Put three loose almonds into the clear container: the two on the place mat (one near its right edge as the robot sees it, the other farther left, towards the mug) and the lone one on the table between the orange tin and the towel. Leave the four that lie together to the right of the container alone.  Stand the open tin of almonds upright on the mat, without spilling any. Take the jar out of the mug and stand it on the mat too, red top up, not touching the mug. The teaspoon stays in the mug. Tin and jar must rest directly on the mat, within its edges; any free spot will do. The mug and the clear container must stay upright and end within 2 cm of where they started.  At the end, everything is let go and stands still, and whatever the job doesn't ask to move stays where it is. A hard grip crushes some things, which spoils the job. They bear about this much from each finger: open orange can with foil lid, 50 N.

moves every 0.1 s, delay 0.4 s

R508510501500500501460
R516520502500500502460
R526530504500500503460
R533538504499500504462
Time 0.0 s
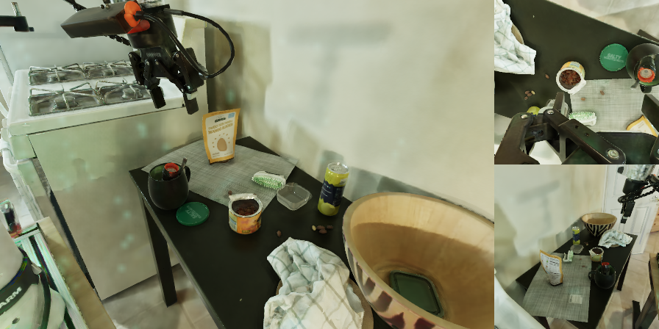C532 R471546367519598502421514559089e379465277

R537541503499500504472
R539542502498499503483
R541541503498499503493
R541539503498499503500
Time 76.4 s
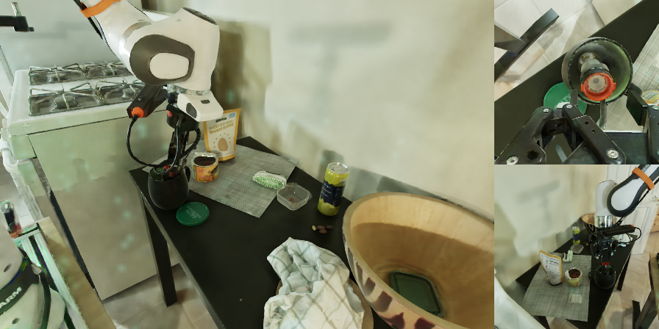C532 R458592395475596507499492600060e418454316

R494504501
R494502501
R494501501
R494500501
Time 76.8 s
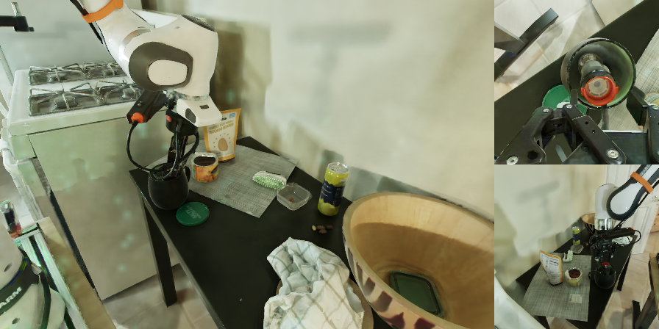C532 R457595395475596507499492600060e419454318

R494500501
R496500500
R498500499
hold
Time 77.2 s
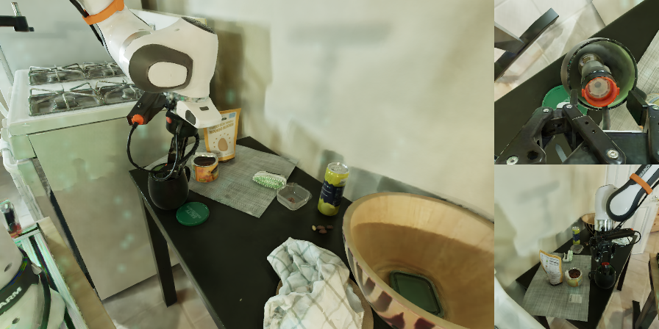C532 R457595395474596507498492600060e419455319

R501499498
R501498499
R501498499
R501498499
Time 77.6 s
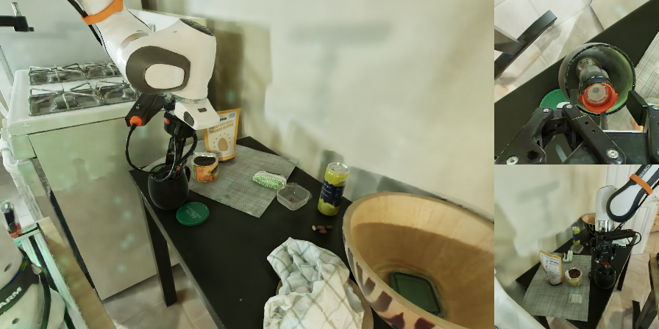C532 R455596396474596508497491600060e419455319

R500498500
R500498500
R499498500
hold
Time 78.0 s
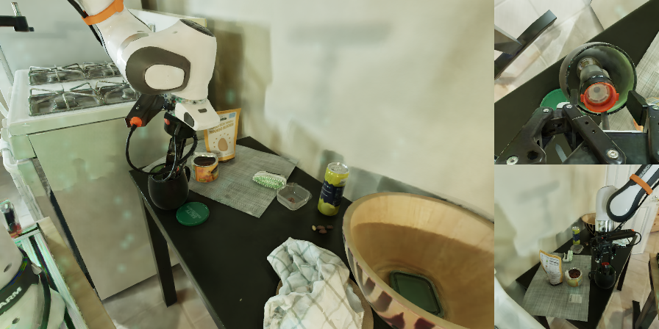C532 R456596395474596509498490600060e419454319

hold
hold
hold
hold
hold
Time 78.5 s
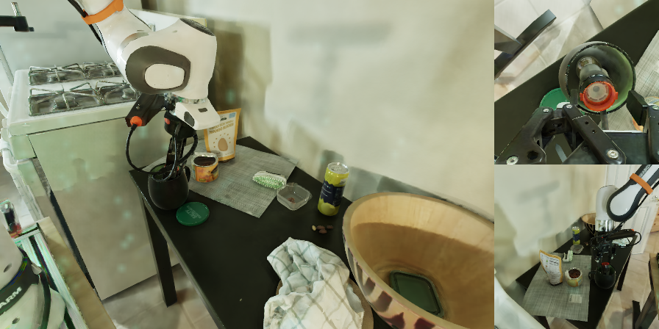C532 R456595396474596509498490599060e419454319

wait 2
R500500500499501501460
R500500500499501501460
R500500500499501501460
R500500500499501501460
R500500500499500500460
R500500500499500500460
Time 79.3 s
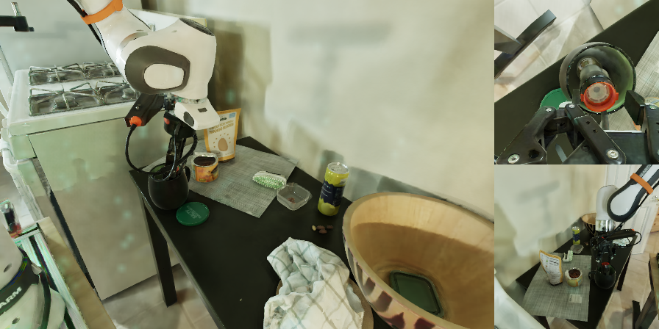C532 R456595395474596509498490599046e419454318

R500500500499500500460
hold
hold
hold
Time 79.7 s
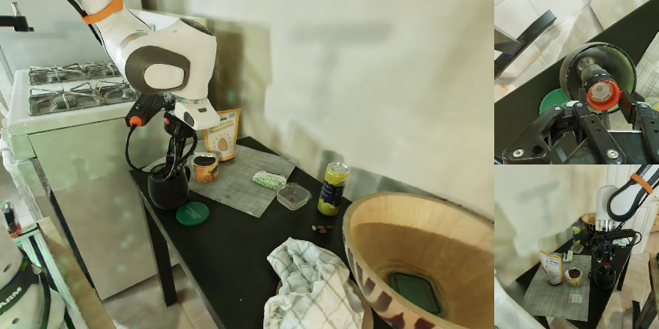C532 R456595395474596509498490599043e419454318

hold
hold
hold
hold
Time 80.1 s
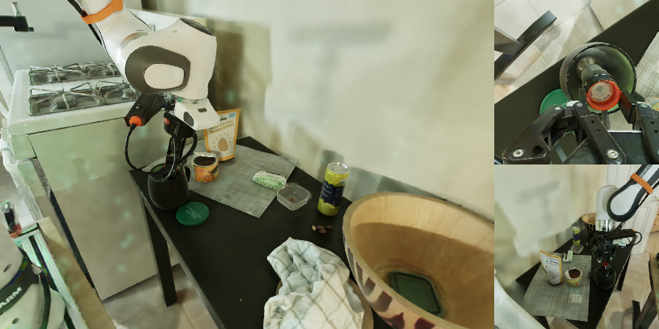C532 R456595395473596509498491600043e419454318

hold
hold
hold
hold
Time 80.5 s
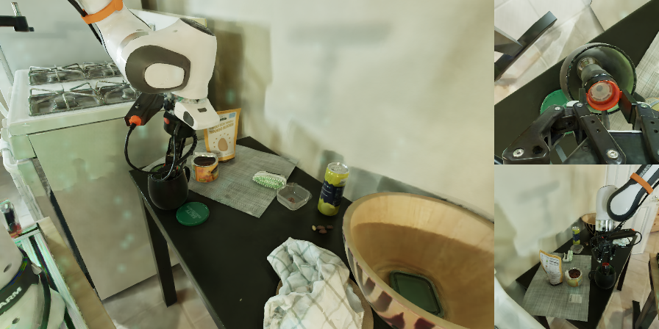C532 R455595395473596508498491600043e419454318

hold
hold
hold
hold
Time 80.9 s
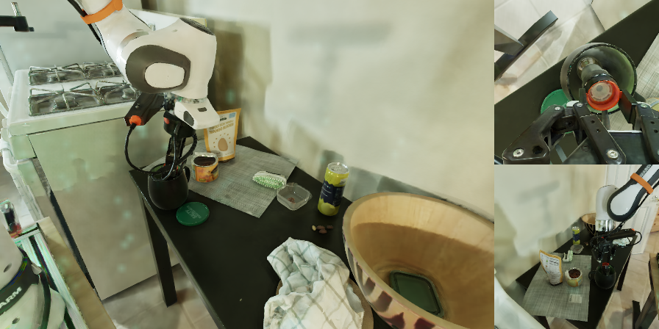C532 R456595395474596508498491600043e418454318

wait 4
R501487501500501498490
R501473502499501496490
R500455502499501494490
R499439501499501493490
R498430499500501492490
R498427496500501492490
R494425494499501491490
R492425494498501490490
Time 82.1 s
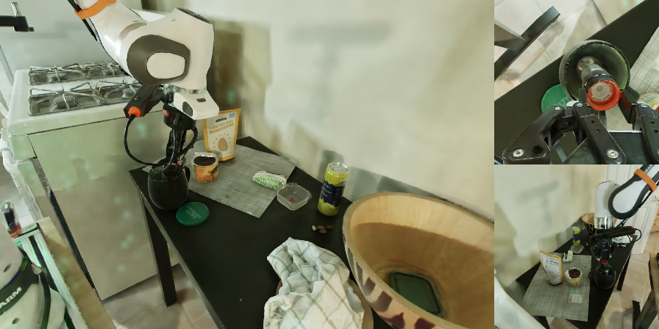C532 R457588397478597505498494600043e416454313

R494424497498501488490
R497423500497501487490
R513442505498501490490
R528462509499500495490
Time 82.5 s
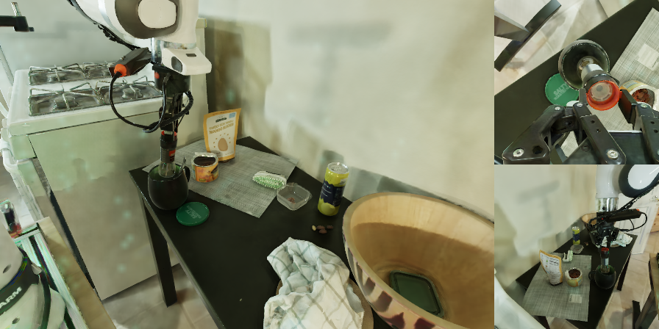C532 R456567398487599504498496600043e408453302

R540480512
R547494514
R550500517
R551503519498497502490
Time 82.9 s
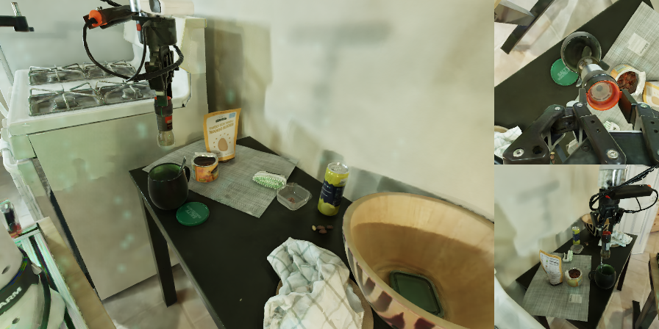C532 R457547400499600503498497600043e403454296

R538503515499497502490
R537505516499497502490
R539506516499497501490
R544506518500496501490
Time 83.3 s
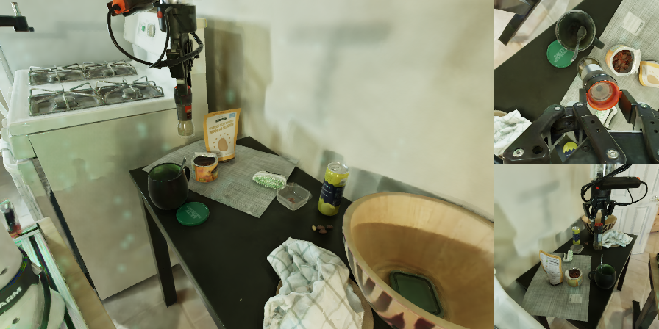C532 R470545403500600502501498600043e406453302

R535505514500496501490
R532517513500496501490
R528527512500496501490
R528536513501496501490
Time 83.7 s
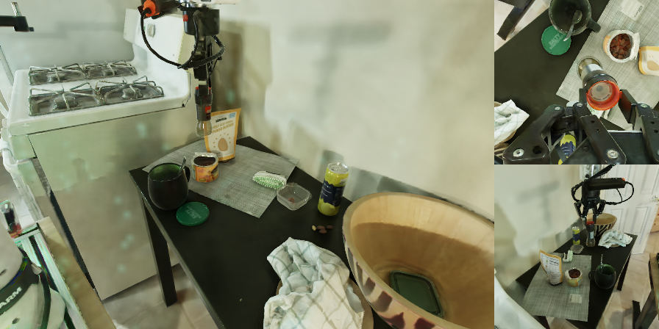C532 R481547407500600501501499600043e413453310

R522544511501497501490
R516548508501497501490
R510550506502497501490
R505537504502497500490
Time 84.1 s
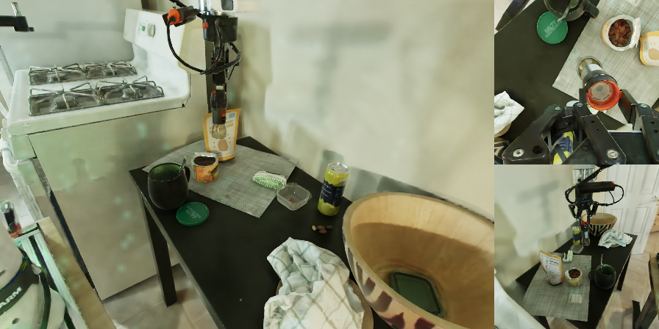C532 R489552410499600500501500600043e418454317

R502538501503497500490
R500539499503497500490
R499545498503497500490
R499536497502497501490
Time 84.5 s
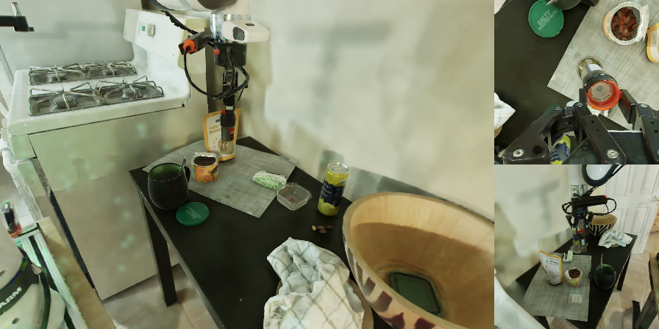C532 R493566412499600499501501600043e423456324

R499537497502497501490
R499534498503497501490
R499534498503497501490
R499532498503498501490
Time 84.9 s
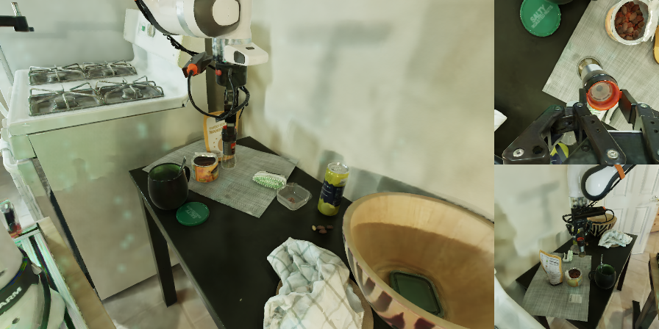C532 R493577412499600499500501600043e426458328

R499522498503498501490
R499518499503498501490
R499515499503498501490
R498514498503498501490
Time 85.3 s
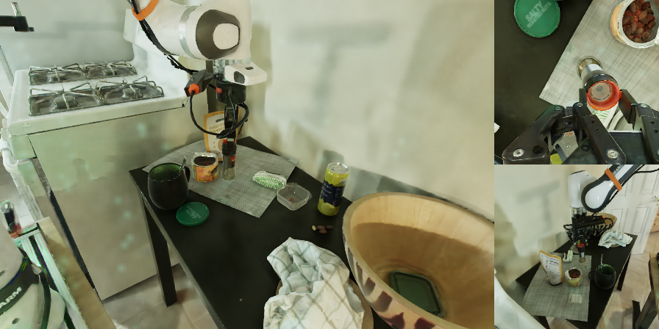C532 R493586412500600499500501600043e429460332

R498514498503498501490
R498512498503498501490
R498511498503498501490
R498511498503498501490
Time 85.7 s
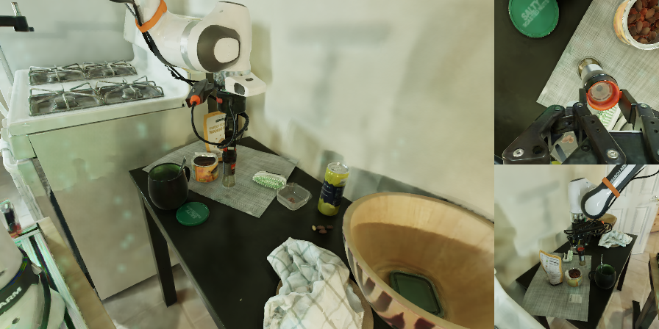C532 R493591412500600498500502600043e431461335

R497511498504498501490
R497509498504498501490
R497507498503498501490
R497504497503499501490
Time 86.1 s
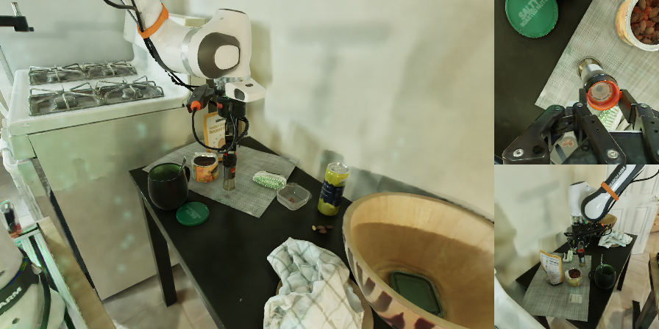C532 R493594412500600498500502600043e432462336

R498502498503499501490
R498502498503499501490
R498502498503499501490
R497502497503499501490
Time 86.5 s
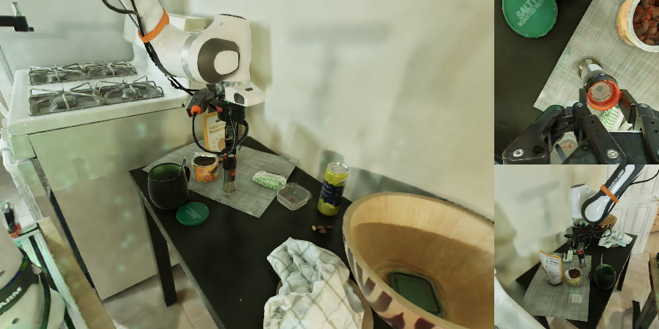C532 R493596412500600499499501600043e433462337

R497502496
R497501496
R496501496
R496501497
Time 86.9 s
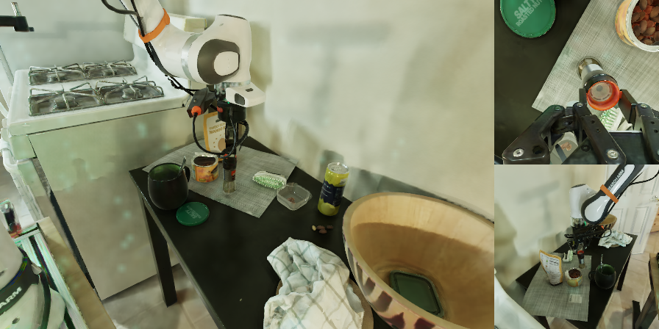C532 R494596413499600501499499600043e433462337

R497501497
R497501498
R497501498
R498501499
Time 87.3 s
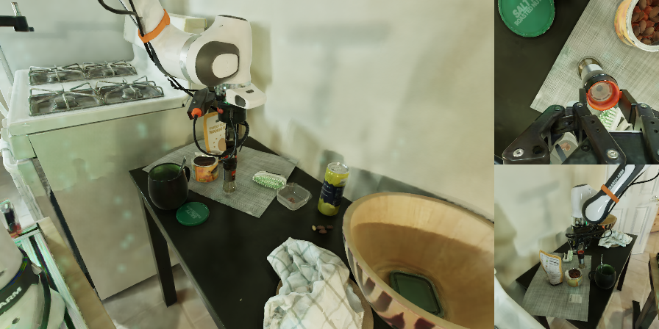C532 R493596412499600503498497600043e432462336

R498501499
R498501499499500501524
R498501499499500501524
R498501499499500501524
R500499502499500500516
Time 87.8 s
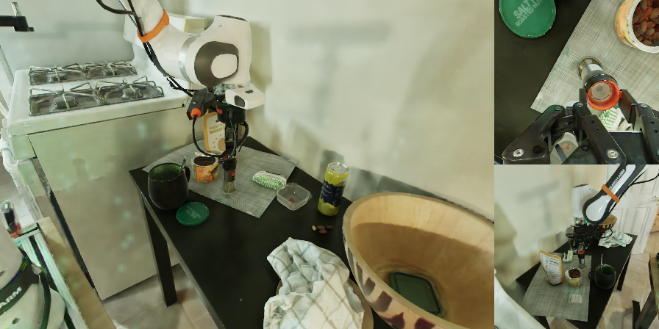C532 R493596412499600502498497600043e432462336

R503496505500499499506
R504495506
R504495505
R505496504
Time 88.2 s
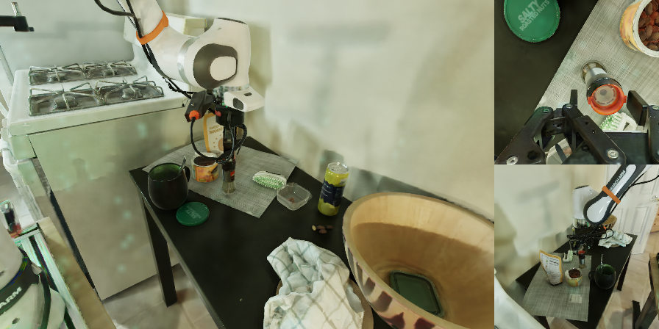C532 R492598410498600501499499600067e432462336

R504497502
R503499501
hold
hold
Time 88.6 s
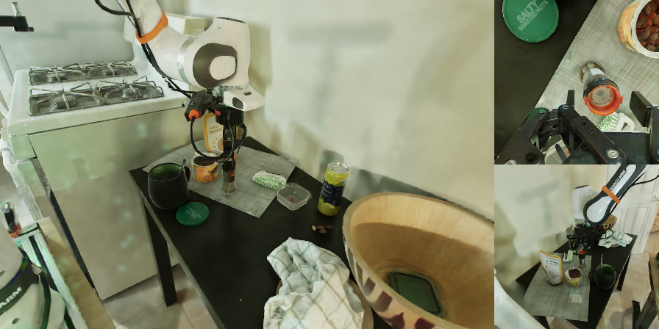C532 R492597411499600502498498600067e432462336

R501491498
R501480498
R501464498
R501450498
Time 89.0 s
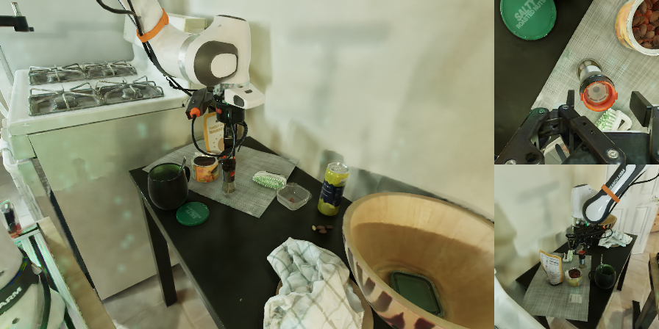C532 R492596412499600502498498600067e432462336

R500445497
R499446496
R499463496
R499480496
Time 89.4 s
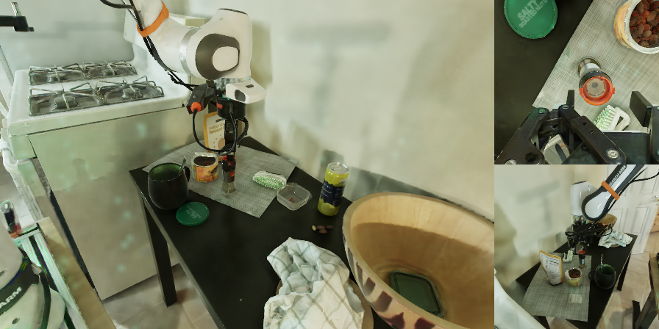C532 R493590412498600501498499600067e430460334

R499494496
R499501497
R500503497
R500502498
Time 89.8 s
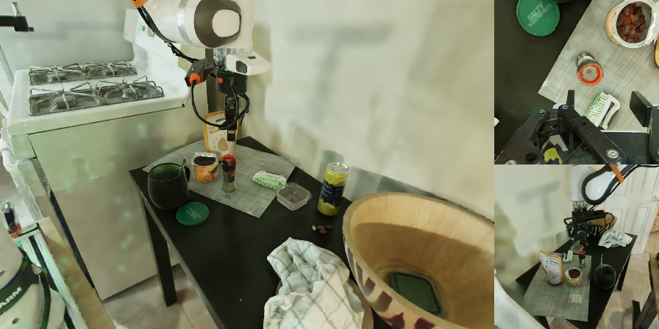C532 R493576412498600502497498600067e426458328

R499502498
R499502499
R499502499
hold
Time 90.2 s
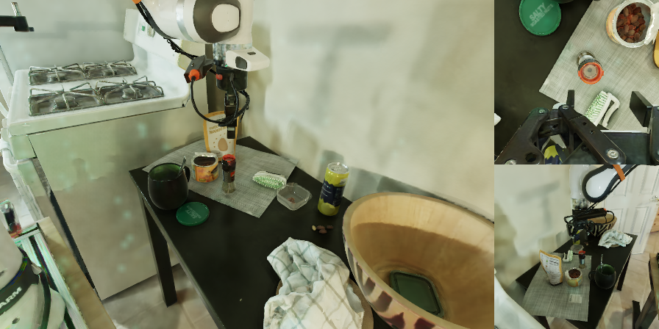C532 R493576412499600501497499600067e426457327

hold
hold
hold
hold
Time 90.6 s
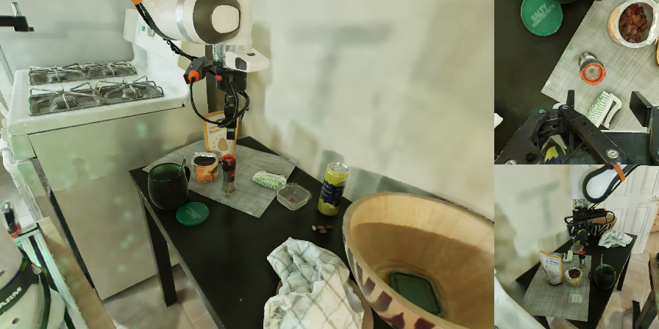C532 R493576411499600501497499600067e426457327

hold
hold
hold
hold
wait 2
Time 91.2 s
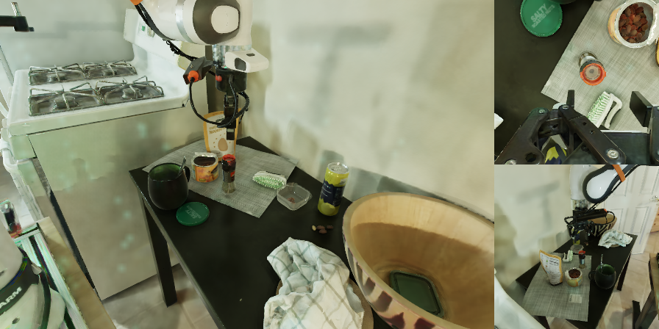C532 R493576411499600501498499600067e426457327

hold
hold
hold
hold
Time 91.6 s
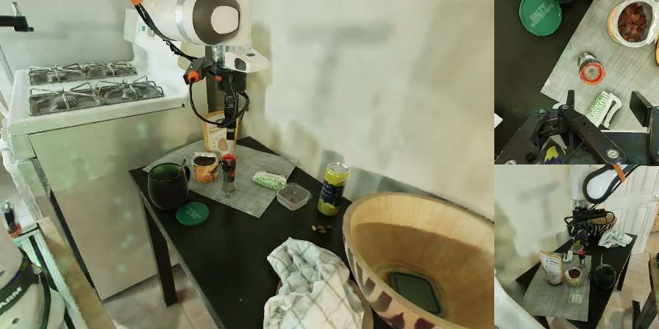C532 R493577411499600501498499600067e426457327

hold
hold
hold
hold
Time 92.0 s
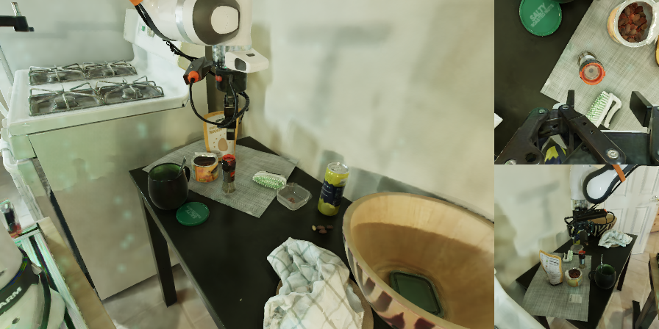C532 R493577411499600501498499600067e426457327

done
